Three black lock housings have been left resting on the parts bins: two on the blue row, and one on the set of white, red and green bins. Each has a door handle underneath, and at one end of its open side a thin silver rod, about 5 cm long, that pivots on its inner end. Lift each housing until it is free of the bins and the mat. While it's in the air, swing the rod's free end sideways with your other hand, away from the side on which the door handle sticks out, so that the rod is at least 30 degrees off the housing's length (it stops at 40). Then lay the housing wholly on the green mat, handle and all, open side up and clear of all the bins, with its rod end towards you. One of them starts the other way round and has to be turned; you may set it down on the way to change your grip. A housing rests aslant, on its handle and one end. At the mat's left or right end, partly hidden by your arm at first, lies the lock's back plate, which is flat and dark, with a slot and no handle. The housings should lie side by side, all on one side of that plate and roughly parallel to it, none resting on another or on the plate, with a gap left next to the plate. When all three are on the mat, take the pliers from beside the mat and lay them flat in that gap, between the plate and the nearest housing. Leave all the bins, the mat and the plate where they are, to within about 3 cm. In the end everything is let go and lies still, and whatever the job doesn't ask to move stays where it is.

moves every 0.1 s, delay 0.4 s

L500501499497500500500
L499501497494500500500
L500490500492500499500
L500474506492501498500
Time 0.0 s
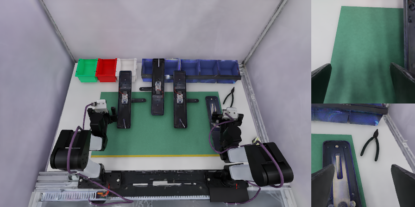C561 R595715366521504598595477480086 L434732373491533594600502509085

L509467519488503495500
L518471525481504492500
L528485526471506488500
L534495523463508486500
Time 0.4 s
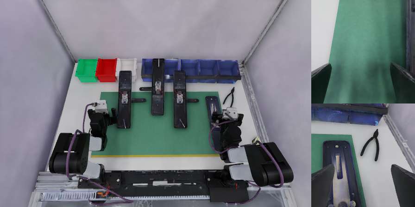C561 R595715366521504598595477480086 L434729372491539592600502508085

L539499522460510485500
L541498520459510485500
L538495518464509486500
L536492517469508487500
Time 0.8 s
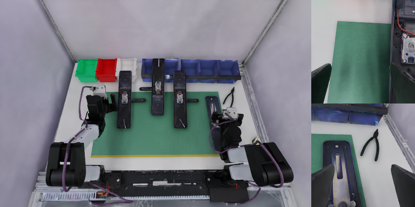C561 R595715366521504598595477480086 L438718384498551586600496505085

L532497513476506489500
L529501511482504491500
L524507503488503494500
L519509499493502496500
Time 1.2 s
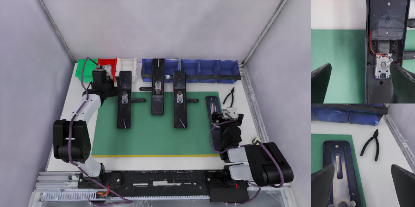C561 R595715366521504598595477480086 L449714399513575565599483500085

L512504498496501497500
L508498500499501497500
L506497501
L505497501
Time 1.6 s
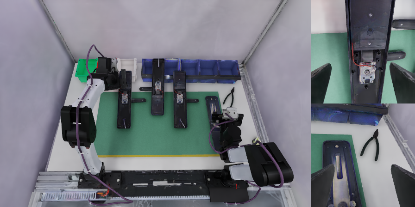C561 R595715366521504598595477480086 L454717401518582555598479499085

L505497501
L505497501
L504497502
L503497502
L502496502
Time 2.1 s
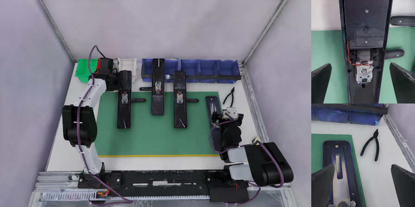C561 R595715366521504598595477480086 L455718401519582554598478499085

L501496502
L501497501
L501498501
hold
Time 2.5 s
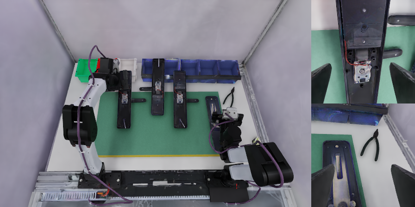C561 R595715366521504598595477480086 L456717401520582554597477499085

hold
hold
hold
hold
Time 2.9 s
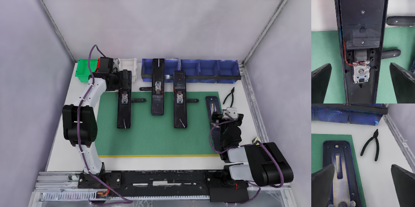C561 R595715366521504598595477480086 L457717401521582554597476498085

L501500501501500500500
L502500501503500500500
L504503501503501500500
L504507501504501499500
L503514500503501500500
L501520498
L501521497
L502520499
L503521498
L504520499
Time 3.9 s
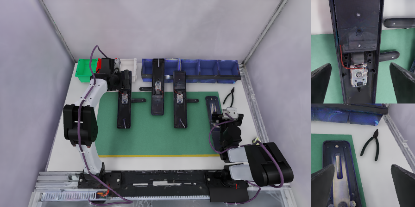C561 R595715366521504598595477480086 L458719402521580556597476497085

L501525498500497507500
L498530497499495514500
L496530496499494518500
L496528495498495520500
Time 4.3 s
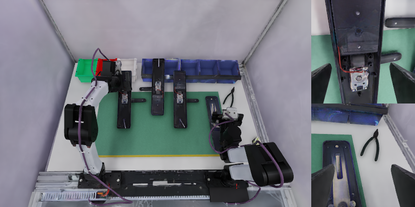C561 R595715366521504598595477480086 L459721402522579557597476496085

L495523495498496514500
L494518495498497509500
L494513495499498505500
L494510496499498503500
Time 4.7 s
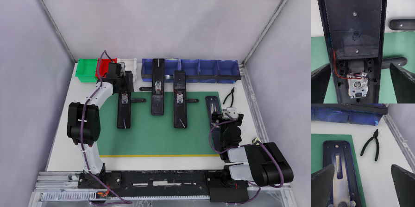C561 R595715366521504598595477480086 L460726402511581558599488499085

L495510496499498503500
L495510495499498503500
L495510496499499503500
L496508496
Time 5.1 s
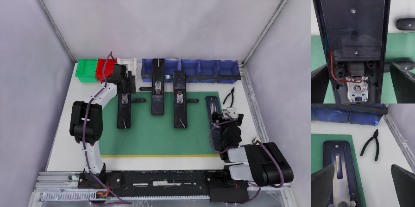C561 R595715366521504598595477480086 L460728402506582557600494500085

L497504499
hold
hold
hold
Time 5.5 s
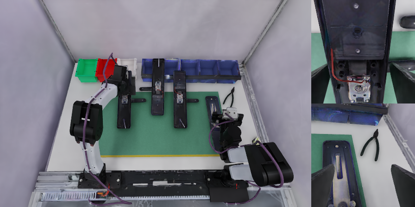C561 R595715366521504598595477480086 L459730400503583556600496501085

hold
L500500500499500500460
L500500499499500500460
L500500499499500500460
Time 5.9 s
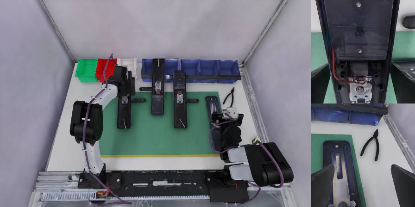C561 R595715366521504598595477480086 L459730401503582556600496501085

L500500499499500499460
L500500499499500499460
L500500499499500499460
hold
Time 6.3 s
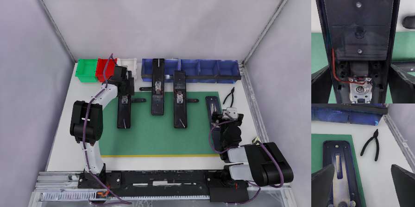C561 R595715366521504598595477480086 L459730401503582556600496501074

hold
R499504498497500500460 L503485509506500499490
R497509496494501500460 L504471519512500498490
R491509492490500499460 L505452525516500497490
R486506489489500499460 L506433531521500495490
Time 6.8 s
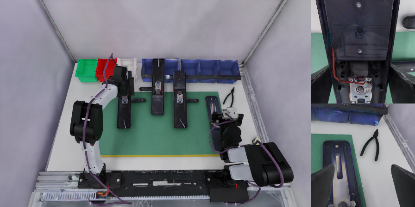C561 R595715366521504598595477481081 L459730401503582556600496501074

R477499486487499499460 L505419528521499495490
R472495485486499499471 L505405525521497494490
R465492483483499499500 L504404507513491493490
R462492480481499499500 L505404492508484492490
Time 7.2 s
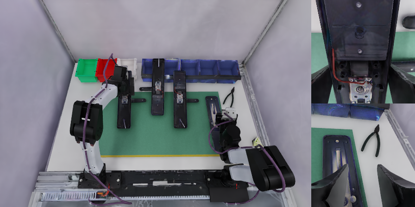C561 R593717364519509598595475483029 L459730401503582556600496501074

R456491476479498498500 L505414473501477491490
R453489473478498498500 L507426456496472491490
R447484470477496498500 L507436449494471491490
R445479469477496498500 L507445448492472492490
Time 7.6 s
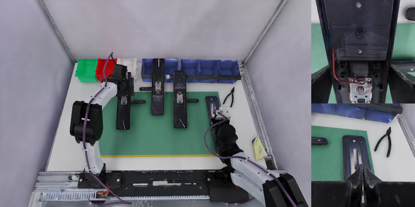C561 R580709360511515598597476493000 L458728396500588547600497506074

R444479469477496497500 L505450457494475493490
R444481468477495496500 L504454463496478493490
R444483467477495496500 L504455472500482494490
R444481467478495497500 L505456477502486494490
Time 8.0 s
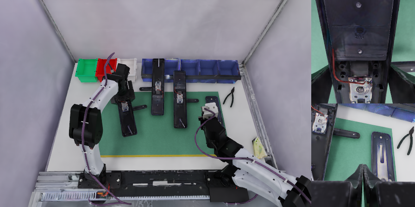C561 R558699354498531595597478510000 L460724378493597525596499529074

R441481467479494498500 L506457484505490494490
R437485466478492498500 L506461488505493494490
R435493465477491498500 L505463492506496494490
R433497465477490498500 L504464495507498495490
